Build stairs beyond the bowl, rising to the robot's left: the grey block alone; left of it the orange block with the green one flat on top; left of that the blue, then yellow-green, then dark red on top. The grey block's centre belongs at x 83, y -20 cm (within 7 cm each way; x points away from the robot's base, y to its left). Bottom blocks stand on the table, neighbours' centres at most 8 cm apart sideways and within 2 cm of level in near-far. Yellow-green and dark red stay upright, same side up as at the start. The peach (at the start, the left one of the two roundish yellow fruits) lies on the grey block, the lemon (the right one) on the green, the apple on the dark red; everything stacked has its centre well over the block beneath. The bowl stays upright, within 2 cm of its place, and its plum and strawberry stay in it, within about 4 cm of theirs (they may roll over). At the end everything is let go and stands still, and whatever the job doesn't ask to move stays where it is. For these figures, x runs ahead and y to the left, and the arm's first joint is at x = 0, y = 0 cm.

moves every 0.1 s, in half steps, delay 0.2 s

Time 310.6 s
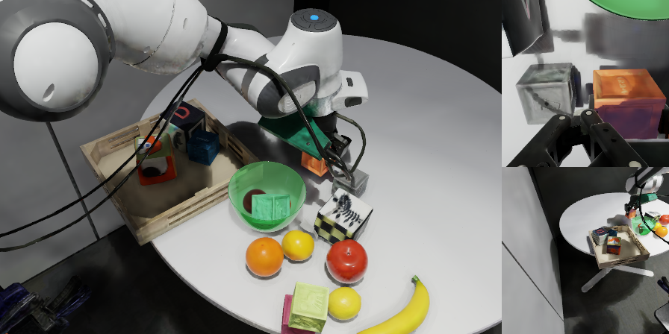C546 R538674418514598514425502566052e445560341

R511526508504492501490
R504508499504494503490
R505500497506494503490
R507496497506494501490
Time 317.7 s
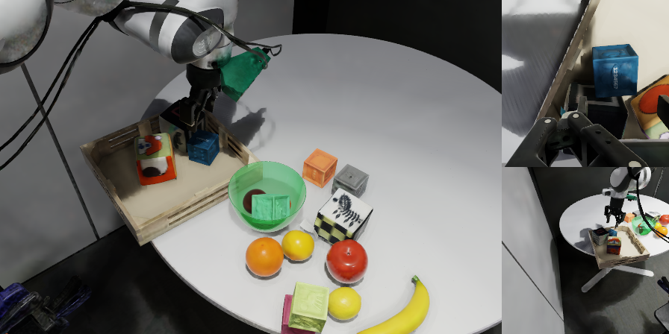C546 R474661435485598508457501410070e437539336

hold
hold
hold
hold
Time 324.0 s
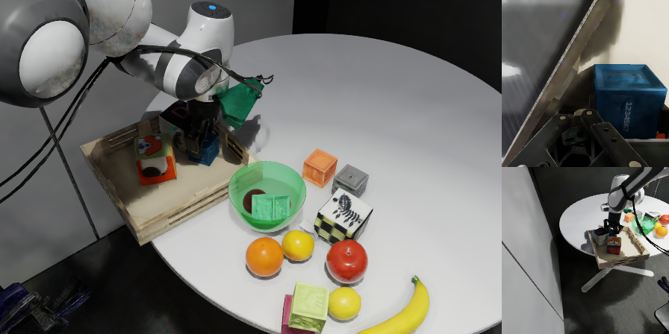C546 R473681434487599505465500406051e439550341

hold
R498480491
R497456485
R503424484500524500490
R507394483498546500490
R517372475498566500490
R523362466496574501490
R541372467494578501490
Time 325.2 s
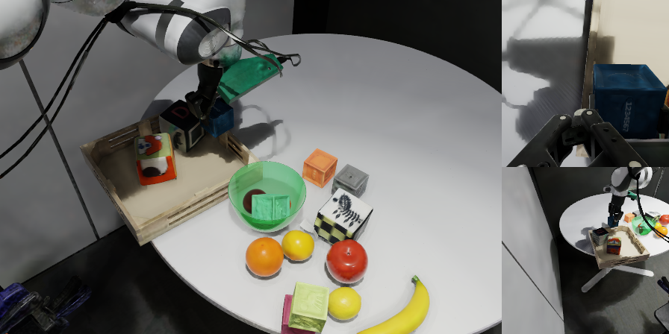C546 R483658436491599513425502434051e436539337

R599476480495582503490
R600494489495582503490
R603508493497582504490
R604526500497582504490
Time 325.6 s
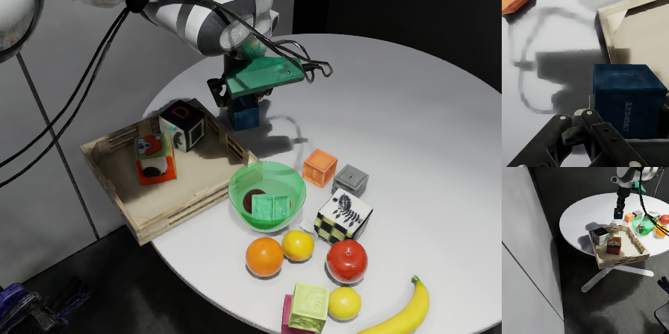C546 R499653432497599515405502469051e437538336

R605538504497582504490
R600556509497584504490
R593570512497584504490
R573586512497582504490
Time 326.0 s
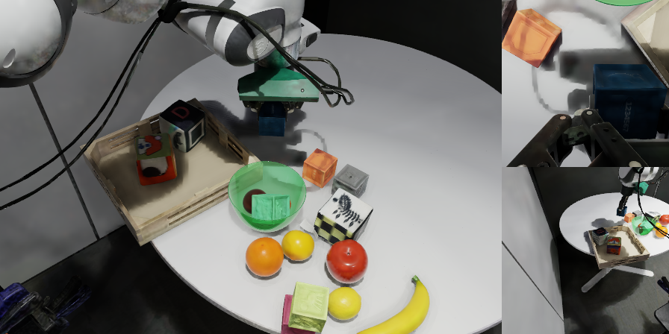C546 R515657431502599516400501509051e440546338

R557596513498582502490
R535588511496566501490
R520576510498550500490
R514558511498532500490
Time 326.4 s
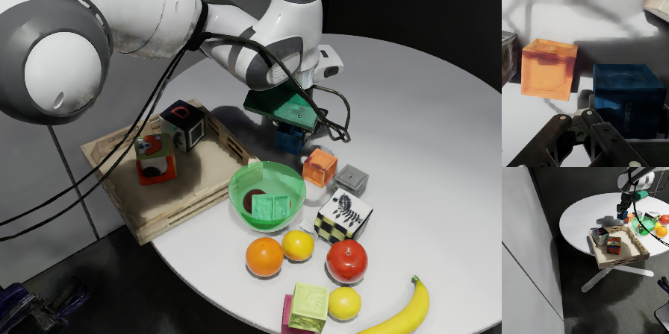C546 R525671431506599513412499547051e444561342

R515544509500520500490
R512518500500514498490
R507500493500510498490
R508490491500508498490
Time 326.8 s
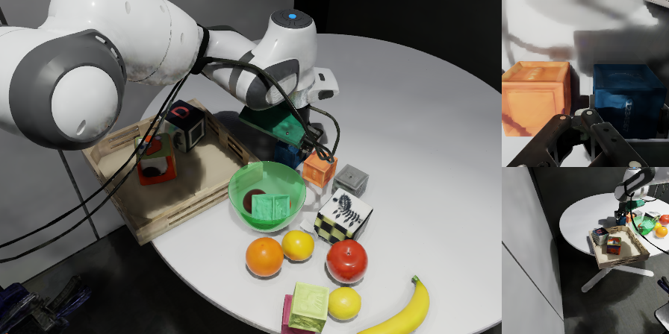C546 R525682432508599511419500559051e444571345

R504494489500508500490
R504494489500508500490
R504492489500508500490
R504492489500508500490
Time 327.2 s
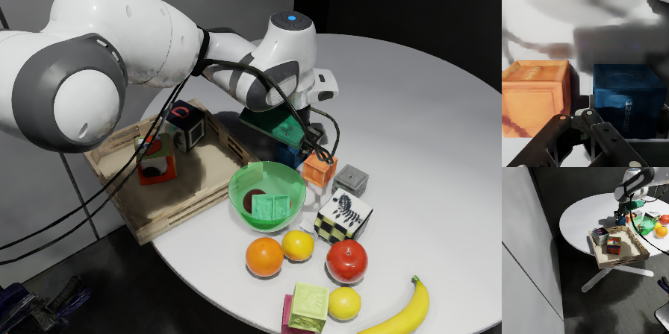C546 R525682433508599511420500560051e444572345

R504492489500508500490
R502492488498506500490
R500492490
R498492491
R495492493
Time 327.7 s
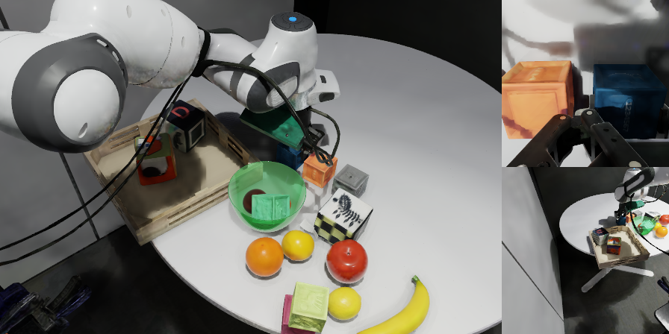C546 R526682432509599512421500562051e444572345

R495492495
R496494497
R498496500
hold
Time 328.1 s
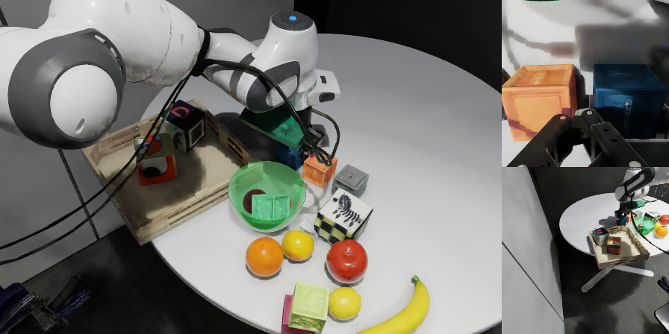C546 R526682431509599511422500562051e444571345

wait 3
R504506499
R506512499
R506512499500500500516
R506510499500500500516
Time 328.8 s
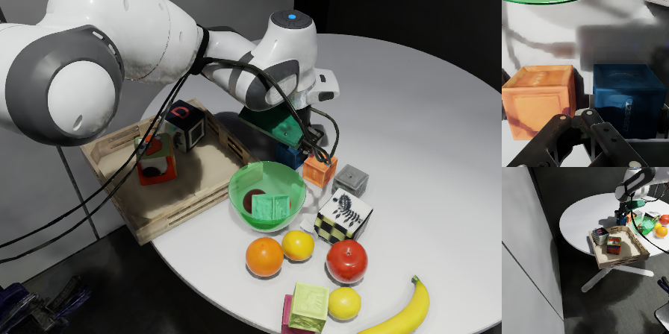C546 R526681431509599511422500562051e444570345

R508510500500500500516
R508510502500500500510
R508510502
R506510501
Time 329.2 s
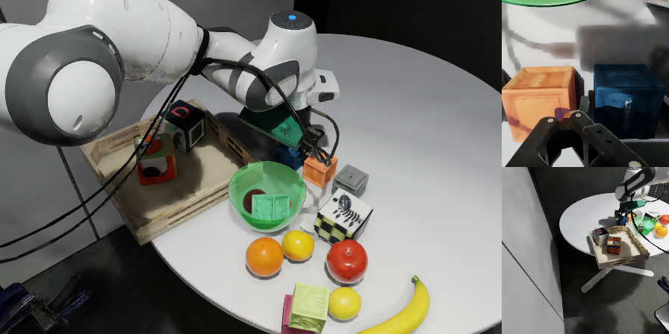C546 R526681431509599511422500562067e444570345

R506510501
R507508503
R507504505
R505502505
R503500505
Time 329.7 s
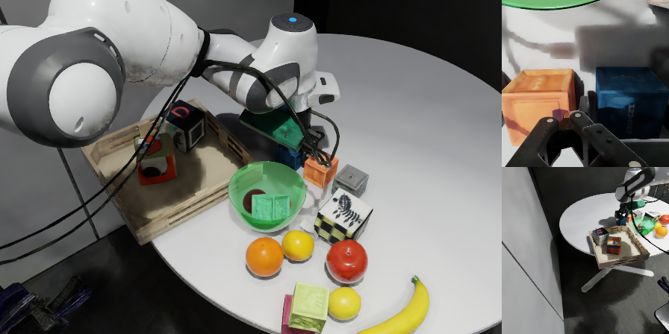C546 R526682430508599510422500563067e444571345

R498478498
R494458491
R490424486490500500500
R489396484478498500500
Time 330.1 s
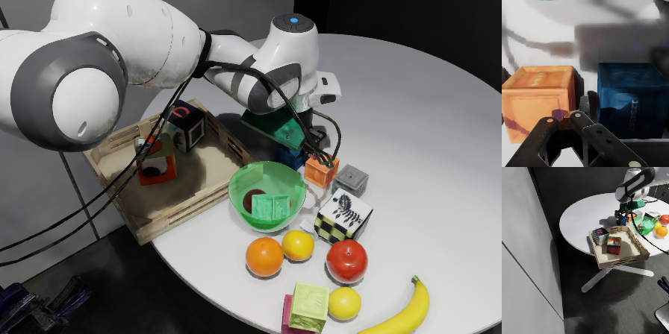C546 R527682431509599511422500563067e444571345

R472366464459500500500
R458346455447500498500
R432358430440500497500
R415378410436500494500
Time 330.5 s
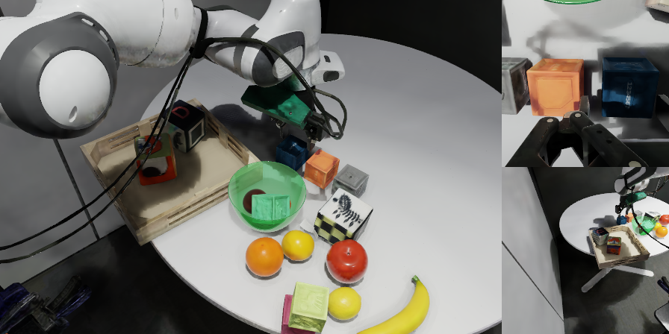C546 R527669428509600499421508561067e443567345

R402414383434502495500
R398440364434502495500
R415482357440502497500
R435514359443502497500
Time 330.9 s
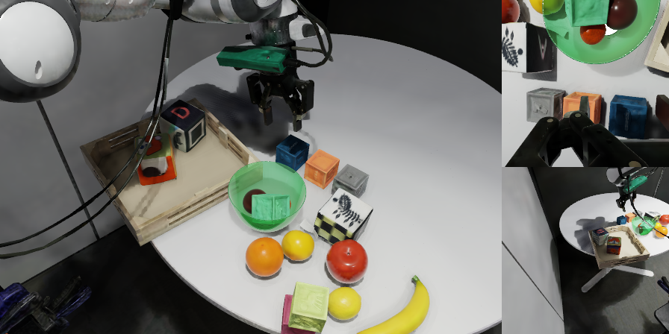C546 R516652417513593467421530554067e435561348

R459530384455502500500
R475532408467502502500
R486520446479502502500
R488508475489502502500
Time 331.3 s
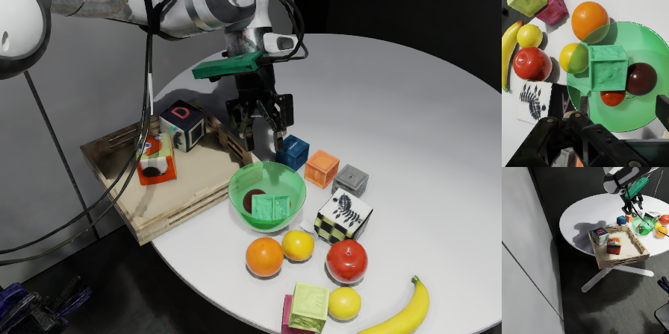C546 R508654400515580443422546544067e429559350

R488498490
R488490498
R490490498
R490490498
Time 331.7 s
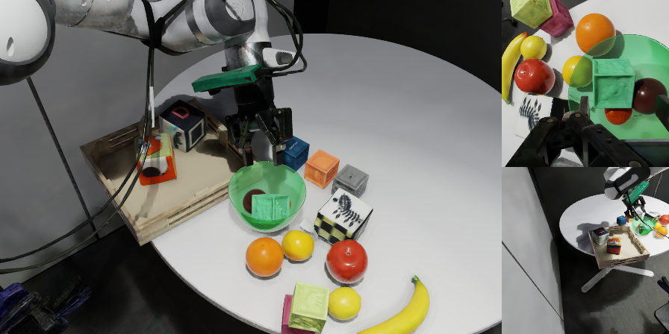C546 R508657396514577438422548541067e428561351

R491492496
R491494496
R491494496
R492496498
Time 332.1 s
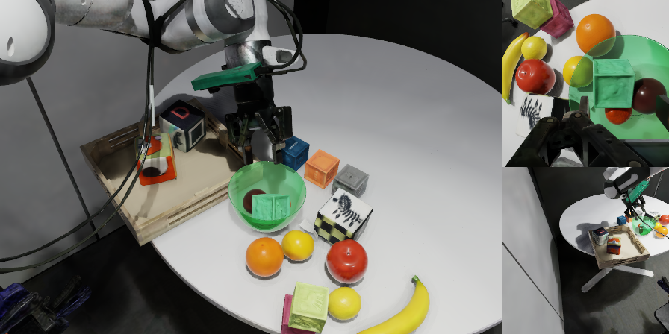C546 R508656396514577438422548541067e428561351

R492498498
R494500499
R496500497
R496500497
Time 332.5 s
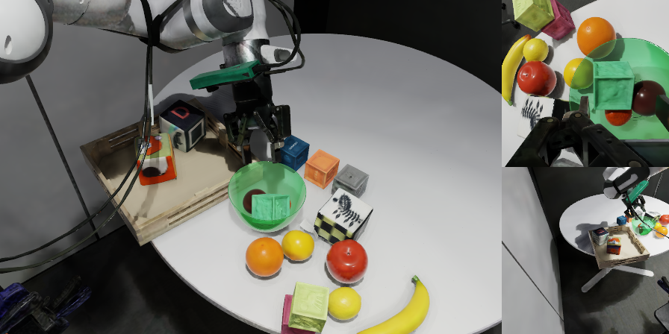C546 R507655396515576437423548541067e428561351

R496502497
R496502497
R496502497
hold
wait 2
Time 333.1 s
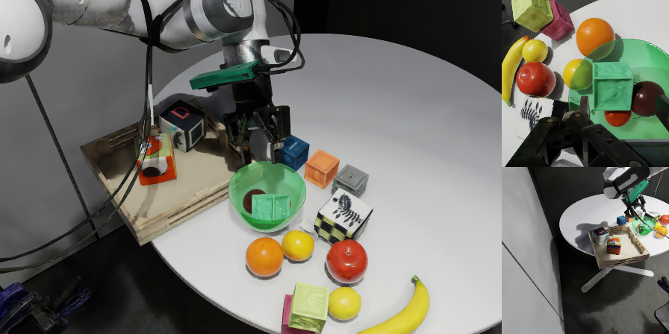C546 R507656396514576437423548541067e428561351

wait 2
R497508485
R496520469504500501500
R497532463
R500538459
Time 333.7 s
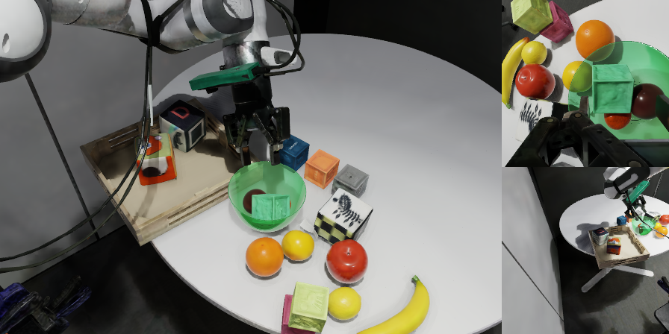C546 R507656395513576437423548541067e428560351

R503540462
R509542465
R510540471
R511536476
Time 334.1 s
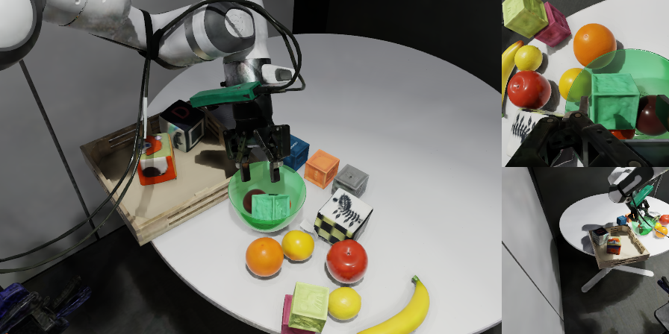C546 R507662389512577437422547542067e427557351

R509524485
R508522489
R509520494
R511520494
